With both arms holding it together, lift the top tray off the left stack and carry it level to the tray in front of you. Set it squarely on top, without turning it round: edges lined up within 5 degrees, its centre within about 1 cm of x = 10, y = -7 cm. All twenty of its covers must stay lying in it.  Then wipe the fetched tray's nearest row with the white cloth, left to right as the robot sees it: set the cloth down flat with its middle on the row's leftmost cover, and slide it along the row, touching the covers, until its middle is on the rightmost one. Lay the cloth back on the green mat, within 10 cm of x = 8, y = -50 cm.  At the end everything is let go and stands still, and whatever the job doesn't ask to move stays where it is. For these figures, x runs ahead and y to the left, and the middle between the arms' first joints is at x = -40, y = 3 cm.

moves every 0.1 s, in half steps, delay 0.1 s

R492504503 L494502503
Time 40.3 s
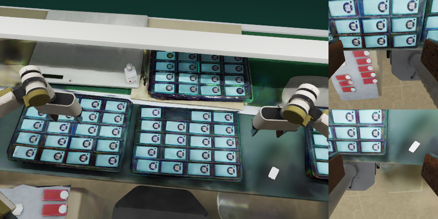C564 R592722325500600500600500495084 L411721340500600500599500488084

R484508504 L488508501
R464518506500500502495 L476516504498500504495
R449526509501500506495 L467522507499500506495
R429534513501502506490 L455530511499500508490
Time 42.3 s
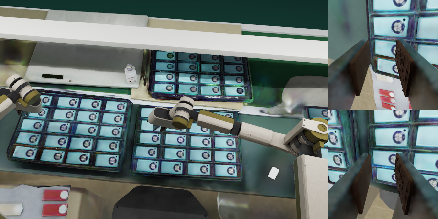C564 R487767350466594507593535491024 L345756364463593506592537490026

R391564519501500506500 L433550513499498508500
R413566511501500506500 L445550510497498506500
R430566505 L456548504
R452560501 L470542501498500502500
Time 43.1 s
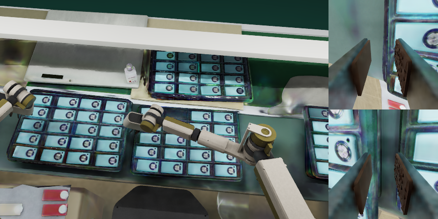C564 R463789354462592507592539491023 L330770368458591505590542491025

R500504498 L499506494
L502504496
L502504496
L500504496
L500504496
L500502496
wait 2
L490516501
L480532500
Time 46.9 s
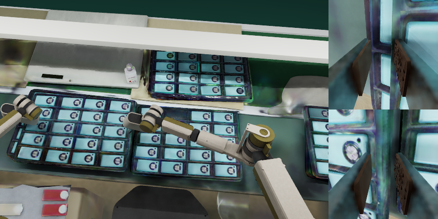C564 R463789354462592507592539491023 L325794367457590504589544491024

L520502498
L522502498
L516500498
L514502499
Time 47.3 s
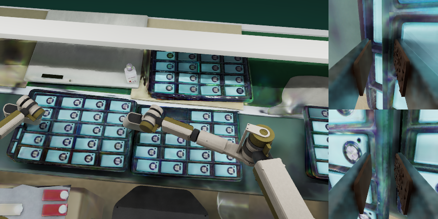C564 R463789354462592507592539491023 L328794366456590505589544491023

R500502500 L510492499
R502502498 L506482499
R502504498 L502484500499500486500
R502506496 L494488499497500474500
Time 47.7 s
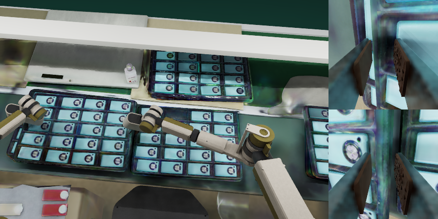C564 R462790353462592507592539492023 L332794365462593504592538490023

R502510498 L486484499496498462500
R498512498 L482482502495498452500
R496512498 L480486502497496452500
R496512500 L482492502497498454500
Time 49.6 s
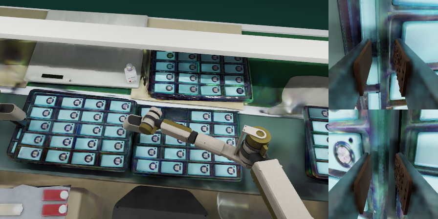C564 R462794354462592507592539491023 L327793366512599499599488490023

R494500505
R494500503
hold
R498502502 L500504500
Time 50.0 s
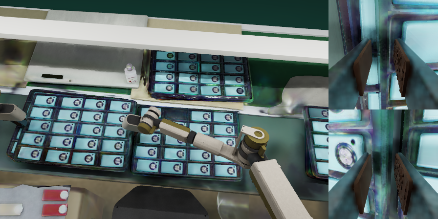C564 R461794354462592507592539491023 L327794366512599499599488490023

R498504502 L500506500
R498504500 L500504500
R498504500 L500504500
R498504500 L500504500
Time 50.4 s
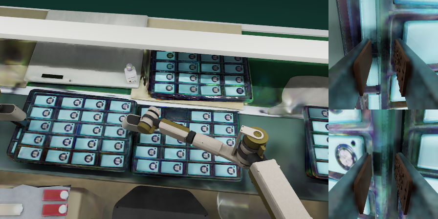C564 R461795354462592507592539491023 L327795366512599499599488490023

R498504500 L500504500
R498504500 L500504500
R498504500 L500506500
R496504500 L502506500
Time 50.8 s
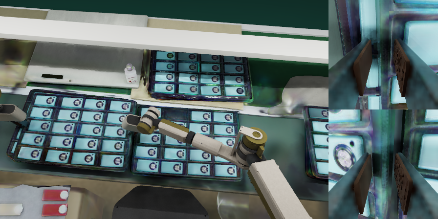C564 R460796354462592507592539491023 L327796366512599499599488490023

R498504500 L500504498
R498504500 L500504500
R498504500 L500504500
R498504500 L502506500
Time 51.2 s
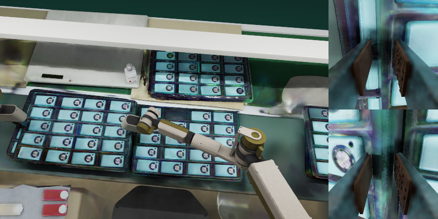C564 R460796355462592507592539491023 L327796366512599499599488490023

R496504500 L502506500
R496504500 L500504500
R498504500 L500504500
R498504500 L500506500
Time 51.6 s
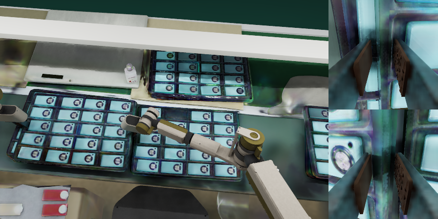C564 R459797355462592507592539491023 L328797366512599499599488490023

R498504500 L500504500
R498504500 L500504498
R500504500 L500504500
R500504500 L500504500
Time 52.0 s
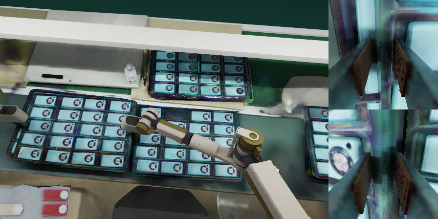C564 R459798355462592507592539491023 L328798366512599499599488490023

R500500500 L500500500
R500500500 L500500500
L500500500
L500496500
L500496500
hold
R500500500500500500495 L500500500500500500495
R500500500500500500495 L500500500500500500495
hold
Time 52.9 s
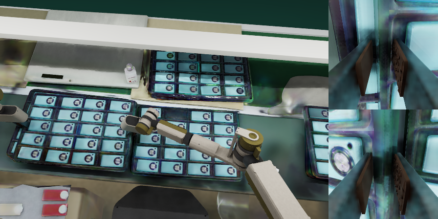C564 R459798355461592507592539491020 L328798366512599499599488490020

hold
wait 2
R500500500500500500495 L500500500500500500495
R500500500500500500495 L500500500500500500495
R500500500500500500491 L500500500500500500491
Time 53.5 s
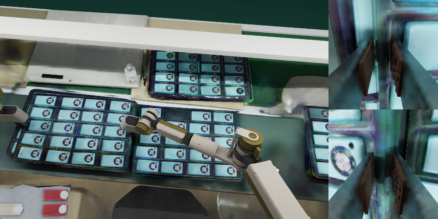C564 R458798355461592508592539492016 L328798366512599499599488490017

R500500500500500500492 L500500498500500500492
R500500500500500500492 L500500500500500500494
R500500500500500500495 L500500500500500500495
R500500500500500500495 L502500500500500500495
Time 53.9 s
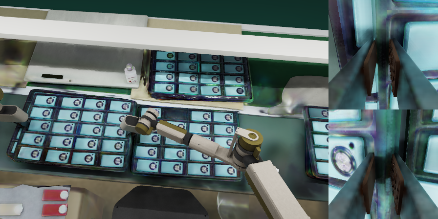C564 R458798355461592508592539491015 L328798366512599499599488490013

R500500500500500500505 L500500500500500500505
hold
hold
hold
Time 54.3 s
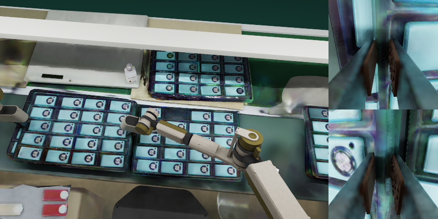C564 R459798355462592507592539491015 L328798366512599499599488490013

R500494500 L500494500
R500488500 L500488500
R500474502 L500474502
R500464500 L500464500
R500472502 L500474502
R500484502 L498484502
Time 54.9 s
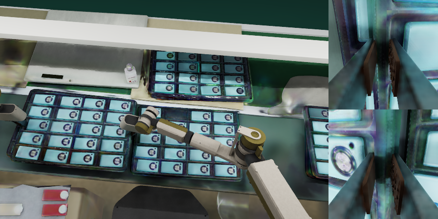C564 R459793354462592507592539491015 L328793366512599499599488490013

R500492502 L500492500
hold
hold
hold
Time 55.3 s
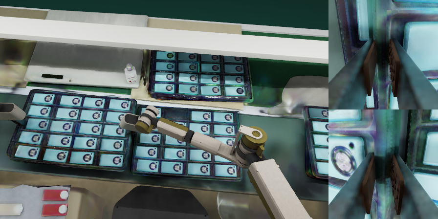C564 R459792354462592507592539491015 L328792366512599499599488490013

R506500499 L506500499
R512500499 L512500499
R528498499 L528500497
R542500498 L540500496
R560500498 L556500496
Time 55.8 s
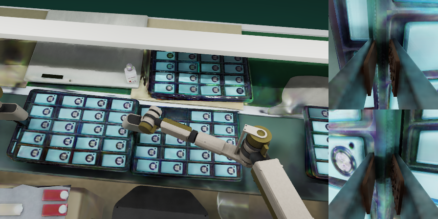C564 R464792353462592507592539491015 L334791365512599499599488490013

R572500497 L570500495
R590500497 L586498491
R602500494 L601498490
R614500495 L612500491
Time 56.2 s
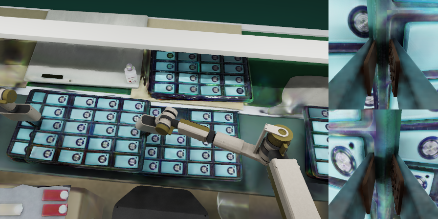C564 R482792352461592506592539491015 L352791364512599499599488490013

R620500496 L618500490
R622500496 L619500488
R622500496 L619500488
R624500496 L622498490
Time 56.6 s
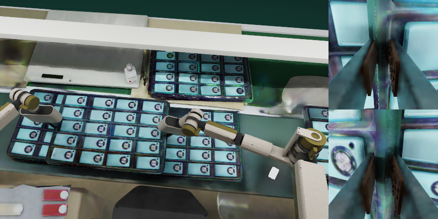C564 R507791350461592507592539491015 L377790362512599499599488490013

R622498494 L622498490
R622498494 L622500490
R622500494500500500500 L621500488
R622500494 L621498488
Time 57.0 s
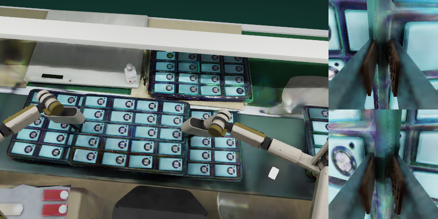C564 R533791348461592506592539492015 L403790360513599499599487490013

R622498494 L621498488
R622498494 L622500490500500500500
R622500494 L624500490
R622498492 L623498488
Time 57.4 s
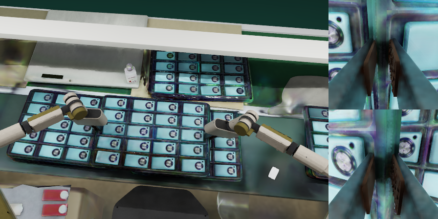C564 R558791347461592506592539492015 L428790358512599499599488491013

R622498492500500500500 L623498488
R618500494 L619500488
R614500495 L617502488
R596520492 L598520490
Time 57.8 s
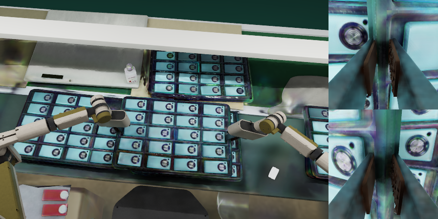C564 R583791345461592506591540492015 L453790356512599499599488491013

R578540494 L581538490
R546552495 L549552491
R522558498 L525558493
R506552497 L510550497
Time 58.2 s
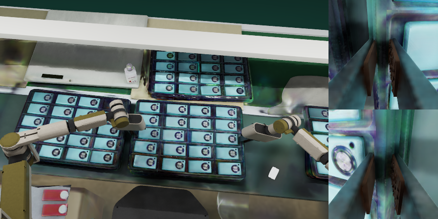C564 R595800345461592507592539493015 L465800355513599499599487491013

R502542498 L504540498
R500528498 L500528498
R498516498 L500516498
R500508500 L500508498
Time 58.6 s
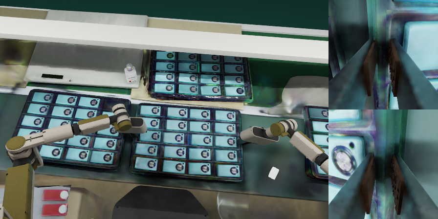C564 R595807344461592507592539492015 L465806354513599499599487491013

hold
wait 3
R500502500 L500502500
R498506502 L500506500
R498508502 L500508498500498500500
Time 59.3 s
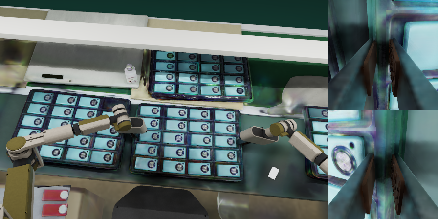C564 R595808345461592507592539493015 L465807355513599499599487491013

R500508500 L500510498
R500510500500498500500 L500510498
R500510502 L498510500
R498510500 L500510500
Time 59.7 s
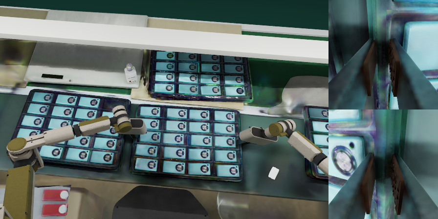C564 R595809345461592507592539493015 L465809354513599499599487492013

R498508500 L500508500
R500506500 L500506500
R500504500 L500504500
R500504500 L500504500
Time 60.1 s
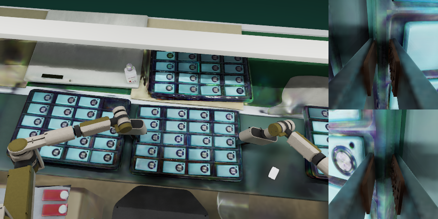C564 R595811345461592507592539493015 L465810354513599499599487492013

hold
hold
hold
hold
R500500500500500500514 L500500500500500500514
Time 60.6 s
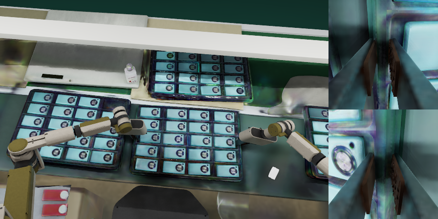C564 R595811345461592507592539493015 L465811354513599499599487492013

R500500500500500500508 L500500500500500500511
hold
hold
hold
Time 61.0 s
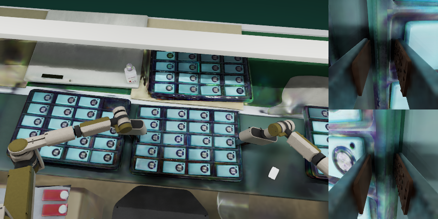C564 R595811345461592507592539493024 L464811354512599499599488491025

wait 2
R504492498 L500498500
R506482497 L500494500
R518464496 L498488500
R527448493 L498482500
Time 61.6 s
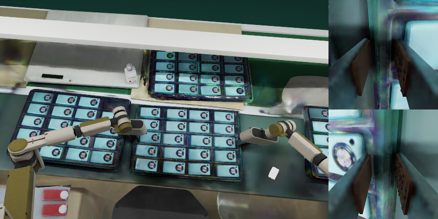C564 R597808344461592506592539493024 L464810354512599499599488491025

R551452469499508494500 L498476500
R571460445497514488500 L496470502
R585482423494520484509 L496470502
R590502411492526481509 L496472502
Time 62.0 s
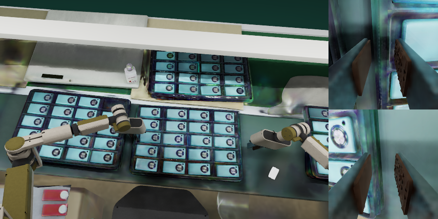C564 R610799334469595508593532483030 L463805354512599499599488491025

R595508404490530479514 L498478500
R589506405490532477511 L498482500
R576518418490532477510 L498488500
R560530434490530479507 L498492502
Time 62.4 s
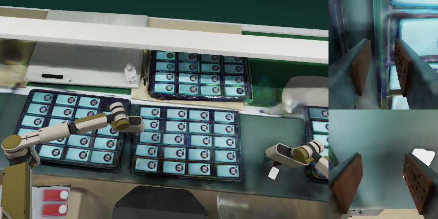C564 R629802315487599506590514459048 L463801354512599499599488491025

R536542460490524481500 L500496502
R514550482492520485500
R501538492495510492500
R498524496498504496500
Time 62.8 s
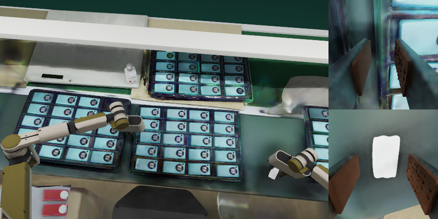C564 R634811309498600501584502445050 L463800354512599499599488491025

R498510500
R498502498
hold
hold
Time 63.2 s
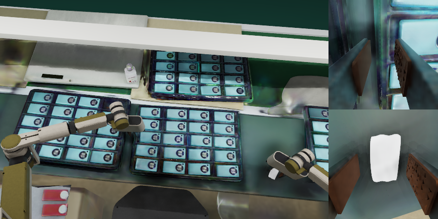C564 R634812309500600500583501445050 L463800354512599499599488492025

R500502500
R502504500
hold
R500504500
R500504500500498500500
hold
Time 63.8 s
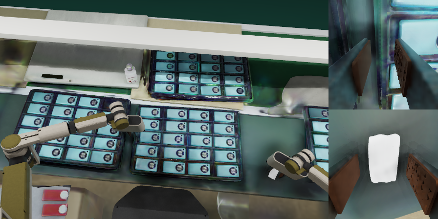C564 R634813308500600500584500445050 L463800354512599499599488492025

R502504500
R502506500500498500500
hold
R500502500
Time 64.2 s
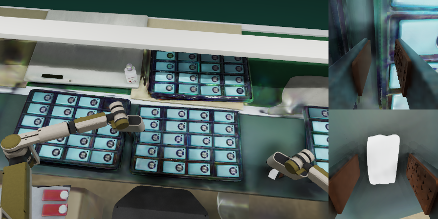C564 R634813308500600500584500446050 L463800354512599499599488492025

R500504500
hold
R500504500
R500504500
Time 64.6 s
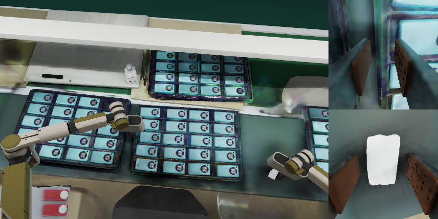C564 R634814308500600500584500446050 L463800354512599499599488492025

hold
R500504500
R500504500
R500504500
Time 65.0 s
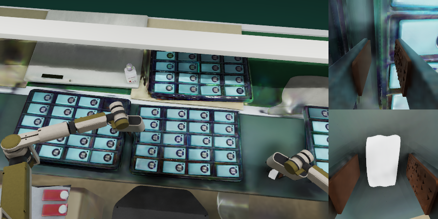C564 R634815308500600500584500446050 L463800354512599499599488492025

hold
R500502500
R500504500
R500504500
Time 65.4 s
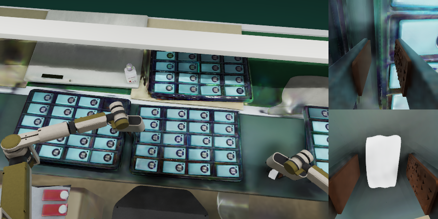C564 R634815308500600500584500446050 L463800354512599499599488492025

R500504500
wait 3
R500498500
R500496500
R500496500
hold
R500498500500500500495
R500498500500500500495
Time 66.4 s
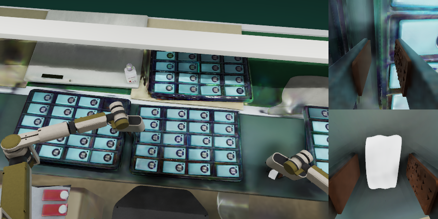C564 R634816308500600500584500446048 L463800354512599499599488492025

R500500500500500500490
R500500500500500500490
R500498500500500500490
R500498500500500500490
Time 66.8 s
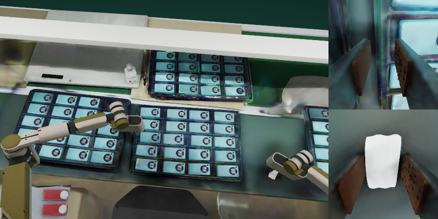C564 R634816308500600500584500446034 L463800354512599499599488492025

R500500500500500500490
R500500500500500500490
R500500500500500500490
R500500500500500500490
